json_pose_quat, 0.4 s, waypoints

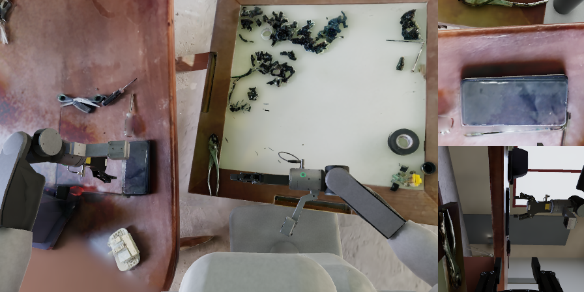R 265 99 145, 13 99 0, 0 0 100, 40. L 329 465 162, 0 -8 -100, -100 2 0, 70. Camera 156 -24 977, 23 19 -95, -4 -98 -21
{"right": {"position": [0.265, 0.099, 0.145], "rotation": [0.045, 0.044, 0.705, 0.706], "gripper": 0.040}, "left": {"position": [0.329, 0.465, 0.162], "rotation": [0.028, 0.700, -0.713, 0.029], "gripper": 0.070}}

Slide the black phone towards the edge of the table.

{"right": {"gripper": 0.039}, "left": {"position": [0.329, 0.465, 0.145], "rotation": [0.032, 0.701, -0.712, 0.029]}}
